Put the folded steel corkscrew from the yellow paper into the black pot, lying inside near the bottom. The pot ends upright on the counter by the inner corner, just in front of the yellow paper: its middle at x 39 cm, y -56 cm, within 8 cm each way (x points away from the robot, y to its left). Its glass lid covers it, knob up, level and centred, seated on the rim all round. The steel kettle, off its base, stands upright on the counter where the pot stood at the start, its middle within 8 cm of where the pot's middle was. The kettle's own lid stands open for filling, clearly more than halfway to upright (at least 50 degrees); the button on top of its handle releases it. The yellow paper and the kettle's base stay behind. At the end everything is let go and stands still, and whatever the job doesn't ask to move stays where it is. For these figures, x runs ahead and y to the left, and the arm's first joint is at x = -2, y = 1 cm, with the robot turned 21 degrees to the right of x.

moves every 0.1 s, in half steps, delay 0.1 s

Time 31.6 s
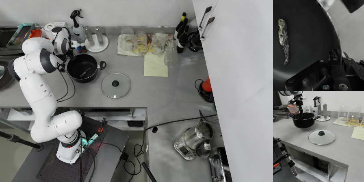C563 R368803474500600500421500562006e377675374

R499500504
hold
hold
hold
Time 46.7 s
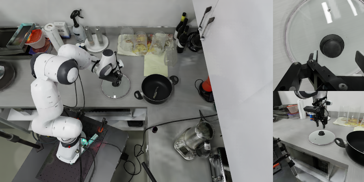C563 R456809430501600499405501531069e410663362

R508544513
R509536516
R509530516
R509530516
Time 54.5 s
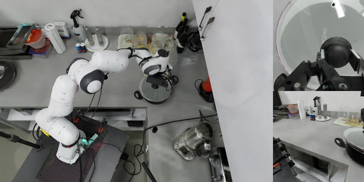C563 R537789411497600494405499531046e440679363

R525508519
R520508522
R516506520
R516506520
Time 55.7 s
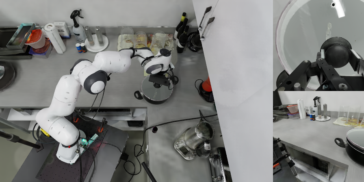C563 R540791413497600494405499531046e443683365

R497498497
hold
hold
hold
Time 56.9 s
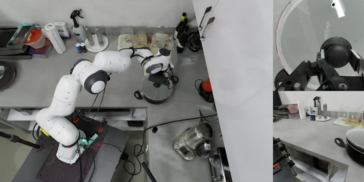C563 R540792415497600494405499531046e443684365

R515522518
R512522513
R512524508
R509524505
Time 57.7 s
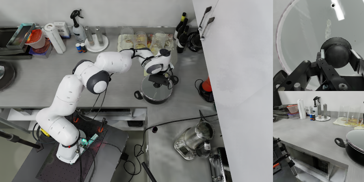C563 R540796416497600493405499531046e445687366

R508514507
R507510509
R506508508
R504508506
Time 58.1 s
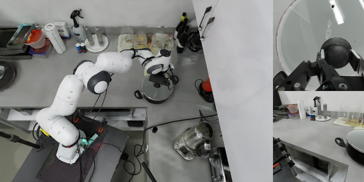C563 R541796417497600493405499531046e445688367

R503506503
R501506503
R500504500
R498504499
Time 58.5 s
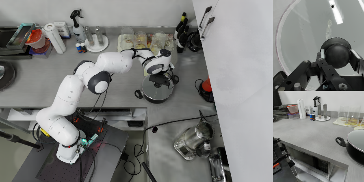C563 R542797417497600494405499532046e445688367

R498504499
R498504499
R498504499
R498504499
R498504499
R498504499
R499504497
R499504497498498499524
R499504497498498499524
R499504497498498499524
R497502497497498501517
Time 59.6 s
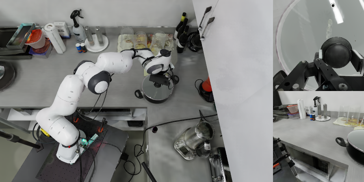C563 R542797418498600494405500531057e446688367

R498496495497500501508
R499492497
R499490497
R498492495
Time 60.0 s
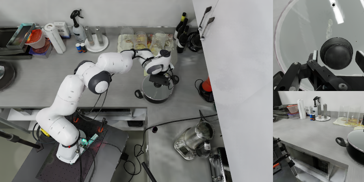C563 R542798418498600494405500531070e446689367

R496494494
R496494492
R496494492
R498494495
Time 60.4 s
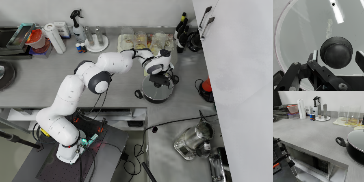C563 R542798418497600494405500531070e446689367

R501450490500500500500
R503404486501498498500
R513398462506494494500
R521408440510490491500
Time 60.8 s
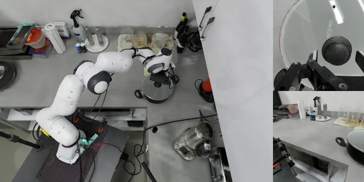C563 R544789417499600495405500531070e445686365

R522434419510488489500
R512468430510490491500
R512482428510490489500
R514486429511488487500
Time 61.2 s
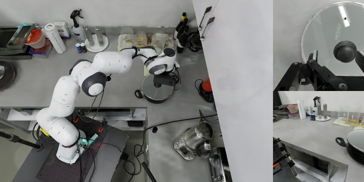C563 R549780407503600499404503527070e443678359

R521482421514486484500
R514482435513488488500
R513478433515488488500
R514474435517488487500
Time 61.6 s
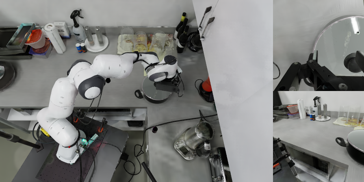C563 R554777395509600503403508522070e443673354

R518474430520486486500
R511480444517490489500
R512478443517488487500
R515476444518488485500
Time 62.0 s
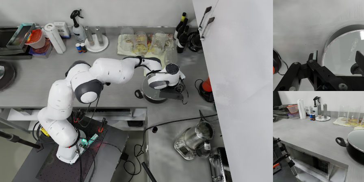C563 R559774386514599509402512518070e442669349

R520474437520486484500
R513478450517490487500
R515476444517488487500
R518474443518488485500
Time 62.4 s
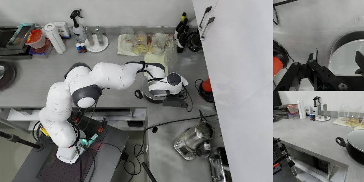C563 R564770374519597517402517513070e443666342

R522472436519486483500
R516478448513490486500
R517478445513490486500
R520478441513490486500
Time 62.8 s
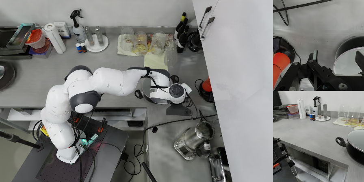C563 R568767364523594524403522509070e444665336

R526478433516490484500
R519482445513492488500
R521484440511492487500
R521484440510492489500
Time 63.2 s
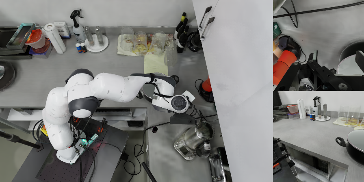C563 R573764354527591530404526506070e445664331

R526484433512492489500
R520486448510494491500
R524488443509494493500
R527490440509494493500
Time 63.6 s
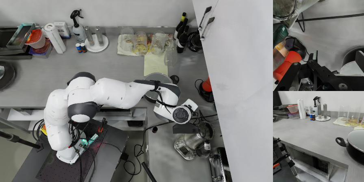C563 R576762343530589534405530505070e446664327

R533492431509494493500
R531498443506494494500
R534506438506496496500
R539512437506496496500
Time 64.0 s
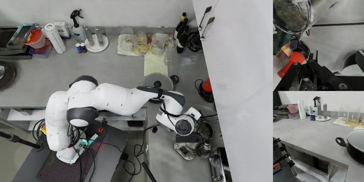C563 R578760332531587537405532503070e448665323

R544514429504498495500
R539514442
R539516437
R540516434
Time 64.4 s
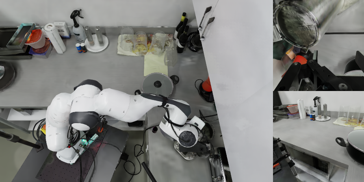C563 R582760322531587538406533503070e451667320

R543516424
R539516437
R540518434
R541518430
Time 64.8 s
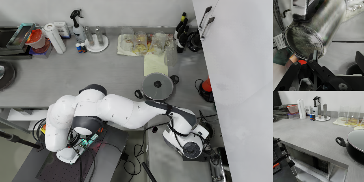C563 R585761310532587538406533503070e455671316

R543518424
R540516434
R538516439
R537516449
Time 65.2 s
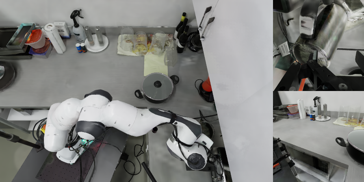C563 R589762300531587538406533503070e459675312

R534516457
R532514463
R528514468
R526512473
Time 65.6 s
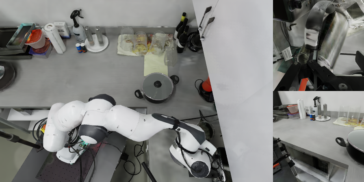C563 R591763294531587538406533503070e461678309

R522512478
R522512480
R520512479
R521512478
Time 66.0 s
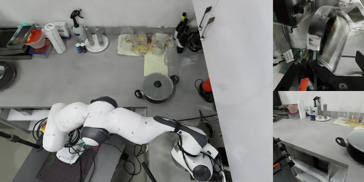C563 R592763291531587538406533503070e463680308

R519510483
R517510489
R515510495
R514510496
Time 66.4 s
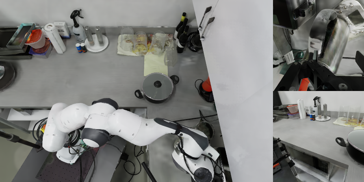C563 R593763289531587538406533503070e464681307

R513510498
R510510497
R508508496
R505502498
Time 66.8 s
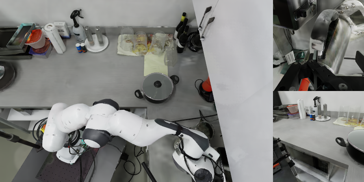C563 R594765288532586539406534503070e464683306

hold
R501496503
R499496504
R497498503
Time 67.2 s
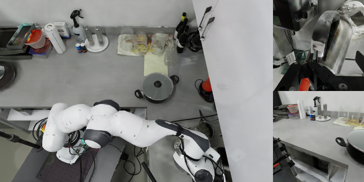C563 R595765288532586539406534503070e465683306

hold
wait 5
R520516509
R543534517501500498500
R562548522499500496500
